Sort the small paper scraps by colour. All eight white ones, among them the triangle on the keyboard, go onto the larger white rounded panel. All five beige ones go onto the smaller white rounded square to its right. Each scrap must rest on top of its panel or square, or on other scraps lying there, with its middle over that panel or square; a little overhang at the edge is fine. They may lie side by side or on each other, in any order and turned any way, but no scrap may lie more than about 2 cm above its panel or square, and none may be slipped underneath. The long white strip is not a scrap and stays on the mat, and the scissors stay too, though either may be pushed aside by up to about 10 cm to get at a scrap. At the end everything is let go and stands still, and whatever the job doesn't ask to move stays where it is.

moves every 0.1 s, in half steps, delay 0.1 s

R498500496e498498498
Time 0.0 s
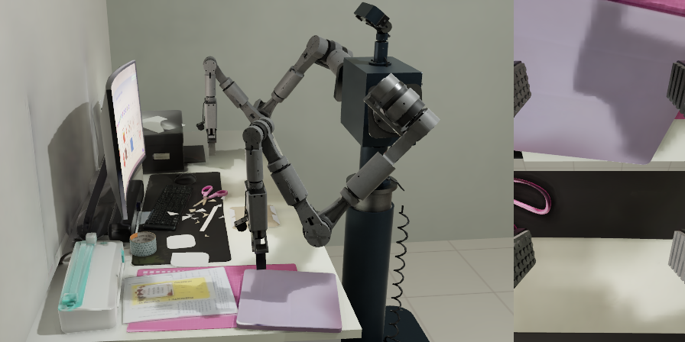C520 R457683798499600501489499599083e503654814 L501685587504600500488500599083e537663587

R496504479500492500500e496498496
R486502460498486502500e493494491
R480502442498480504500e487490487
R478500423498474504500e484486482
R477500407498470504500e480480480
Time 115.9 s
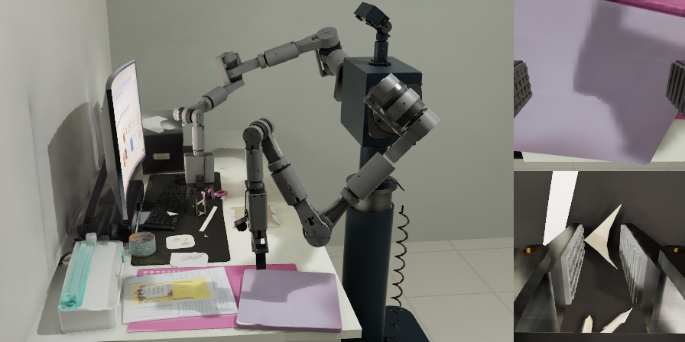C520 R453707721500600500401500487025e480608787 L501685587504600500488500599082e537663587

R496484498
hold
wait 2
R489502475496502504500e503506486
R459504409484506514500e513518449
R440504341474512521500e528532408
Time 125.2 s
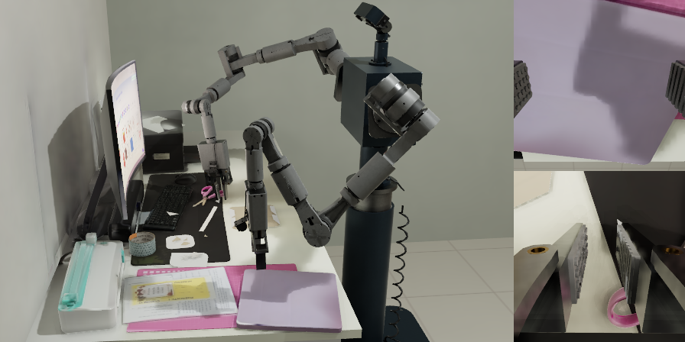C520 R469702748515599496405516525020e480606819 L501685587504600500488500599082e537663587

R494480499
hold
hold
hold
R491524507501488510500e500506500
R476564516505464527500e502514498
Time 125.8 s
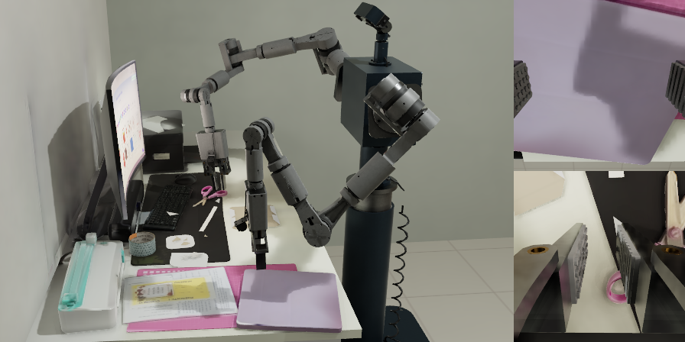C520 R467700749511599496403512522020e480602820 L501685587504600500488500599082e537663587

R478568514505460529500e503516494
R496534504503480512500e502510498
R500508500
R500500500
hold
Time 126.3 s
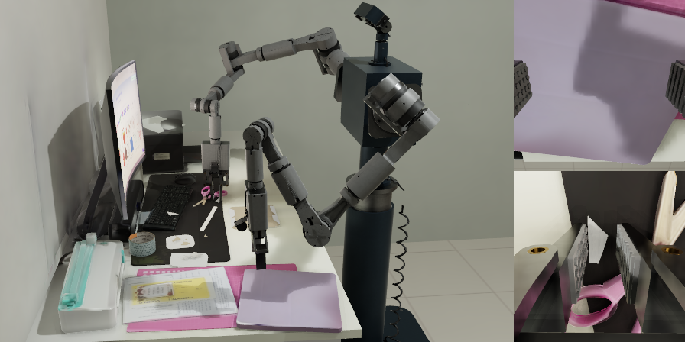C520 R464709750499600500400499505020e480605819 L501685587504600500488500599082e537663587

hold
R500502500
R502502500
R502504500
R502506500500502500500
R504504500
R504504500
R502504500500502500500
R502504500
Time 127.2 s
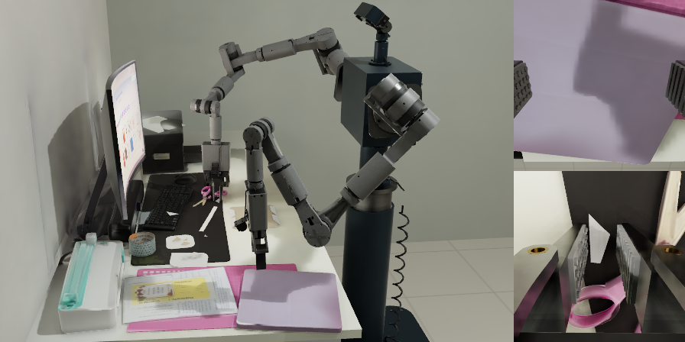C520 R465710751499600500400499506020e480605819 L501685587504600500488500599082e537663587

R502506500
R500506500
R500506500
R500504500
R500504500
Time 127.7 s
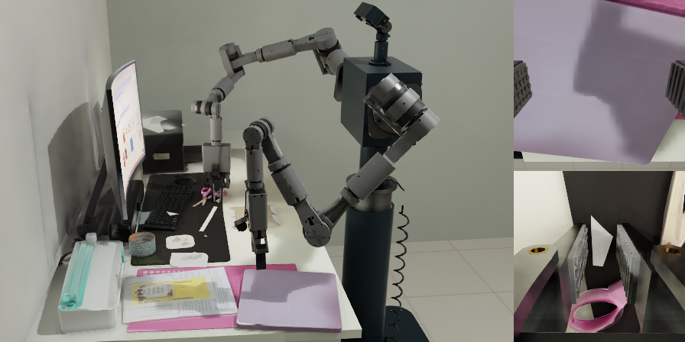C520 R465711751499600500400499507020e480606819 L501685587504600500488500599082e537663587

R502506500
R500500500
R500500500
R502500500
R502498500
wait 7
R500500502500500500494
R500500500500500500494
R500500500500500500495
hold
hold
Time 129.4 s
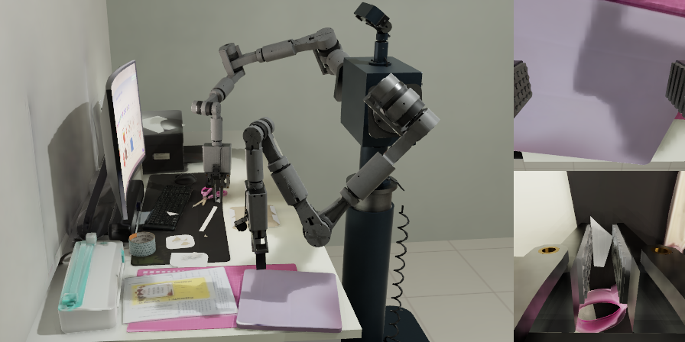C520 R466711751499600500400499506014e480605819 L501685587504600500488500599082e537663587

hold
R500464500
R500428500
R496450498
R496486500
hold
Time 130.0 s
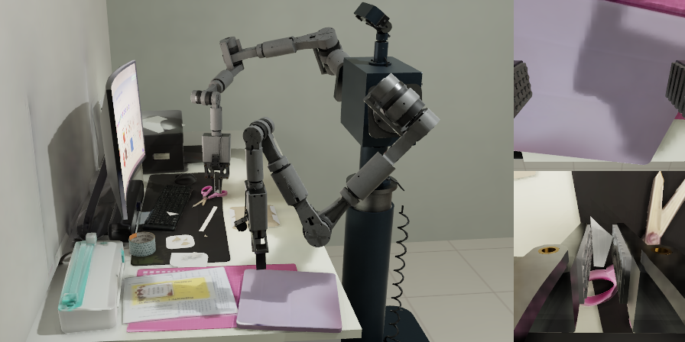C520 R465702751499600499400499506014e479601819 L501685587504600500488500599082e537663587

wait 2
R492500483498500502500e499504492
R468498440491500507500e495514469
R439496385482498514500e494526439
R423490335476498520500e496538407
R418484299472498521500e502544382
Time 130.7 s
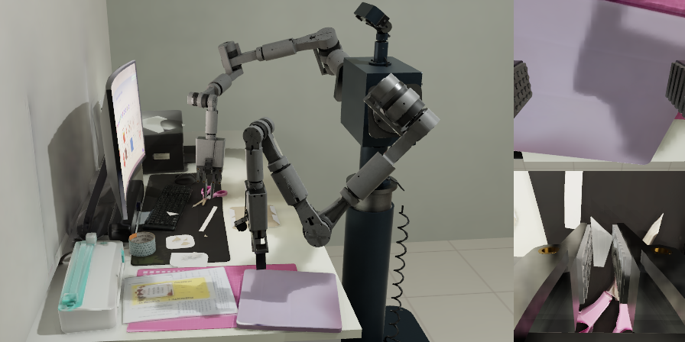C520 R453702730489599489401490507014e480606807 L501685587504600500488500599082e537663587

R427478275470498521500e512546361
R447476271472500519500e526546348
R475482278474502515500e542542344
R503492293479500510500e556536345
R533508316483498506500e567528354
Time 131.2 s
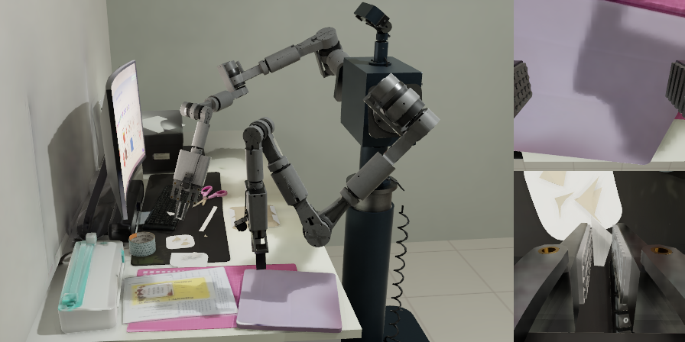C520 R440697673473590466404475511014e487616773 L501685587504600500488500599082e537663587

R561520341488498501500e574520371
R577530373494496497500e574512387
R582534404498494498500e568506410
R571530433e553504437
R548518461500496498500e534502461
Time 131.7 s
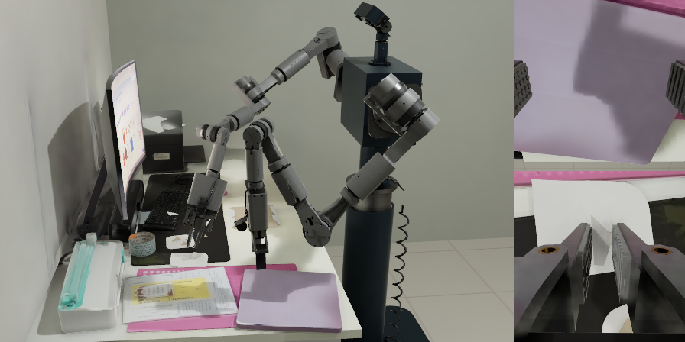C520 R457704643473588460404475509014e502620746 L501685587504600500488500599082e537663587

R520506484e514500483
R502500496
R500500500
hold
hold
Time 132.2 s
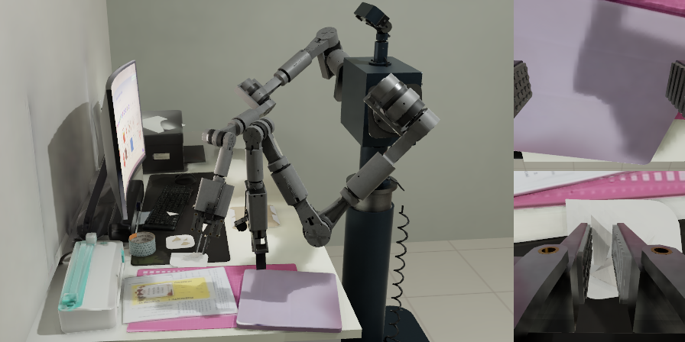C520 R459705641475588460403476508014e506620742 L501685587504600500488500599082e537663587

R500498500500500500513
R500498500500500500513
R500464500500500500510
R500432500
R496450498
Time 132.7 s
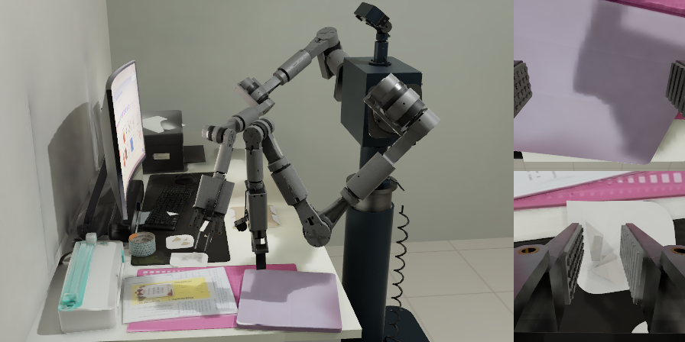C520 R459700641475588460403476508025e505619743 L501685587504600500488500599082e537663587

R498484500
hold
hold
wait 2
R491506513502500498500e493498505
R467516551506500497500e475496528
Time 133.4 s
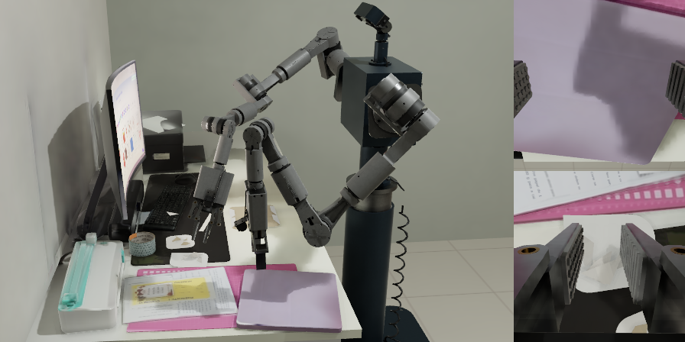C520 R459695641475588459403476508025e501617747 L501685587504600500488500599082e537663587

R435526602511500493500e452492557
R412532648515502490500e437488582
R403530679517502488500e431482599
R408522692516502486500e434476610
R418514693512504485500e444472613
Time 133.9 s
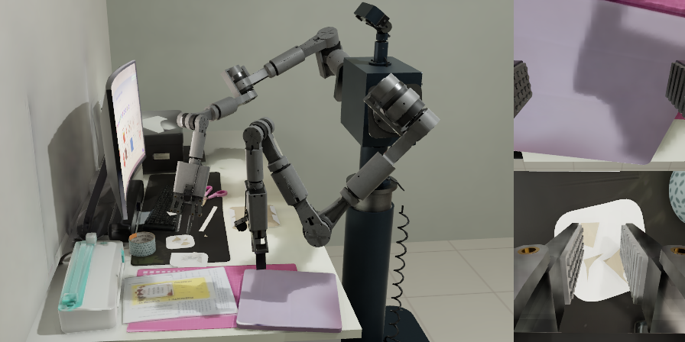C520 R439702678485594471401486505025e489614764 L501685587504600500488500599082e537663587

R434506674510506485500e455472604
R453500640507504489500e469476581
R473496582503502494500e483484552
R489498533e494494521
R497500508
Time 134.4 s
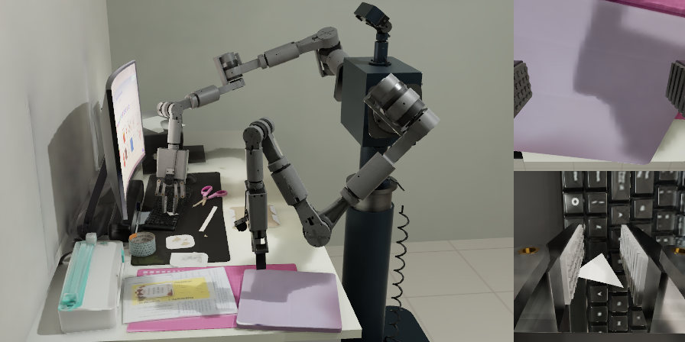C520 R428703708492597476401494508025e481609783 L501685587504600500488500599082e537663587

hold
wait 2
R502502500
R502504500
R502504500502500500500
R504504500504500498500
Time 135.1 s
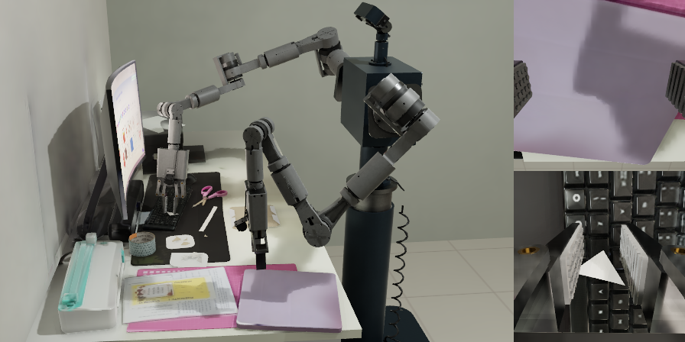C520 R429704708492597476400494507025e481609783 L501685587504600500488500599082e537663587

R504504498
R502504498
R502504500502500500500
R502504500
R500504498
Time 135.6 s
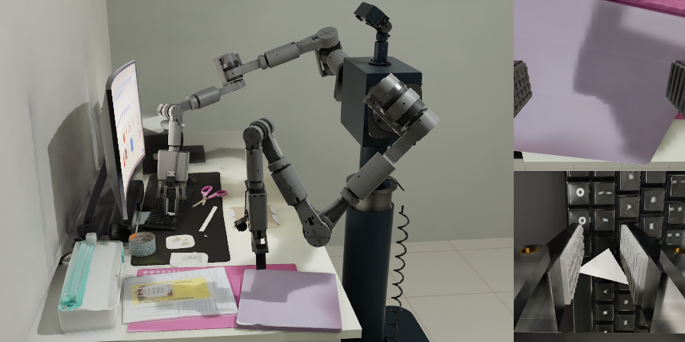C520 R430705708493597478400495507025e481609781 L501685587504600500488500599082e537663587

R500504500
R500506500
R500506500
R500506500
R500504500
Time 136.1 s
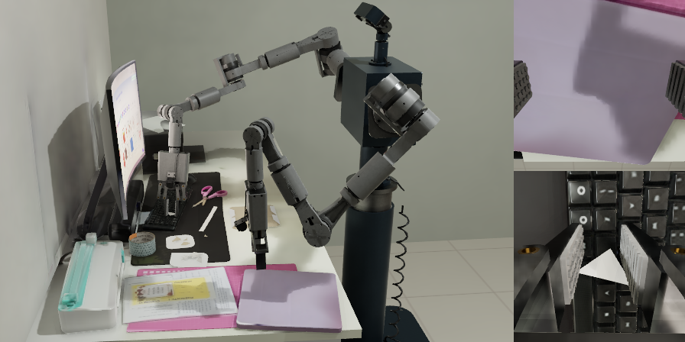C520 R430706708493598479400495508025e482609781 L501685587504600500488500599082e537663587

R500500500
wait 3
R501500512
R502500524
R501502530
R501500532
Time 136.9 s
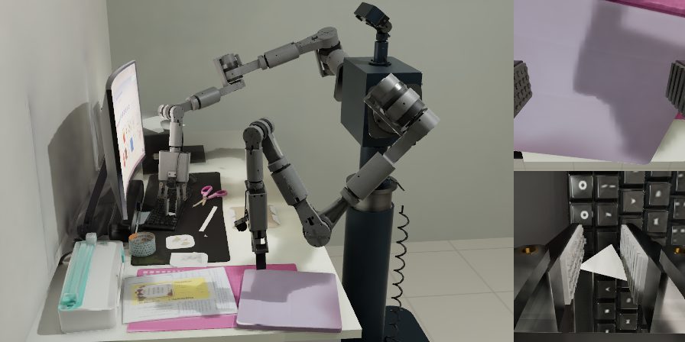C520 R430706710493597478400494507025e481610784 L501685587504600500488500599082e537663587

R502500524
R500500524
R500500522
R499502526
R502500524
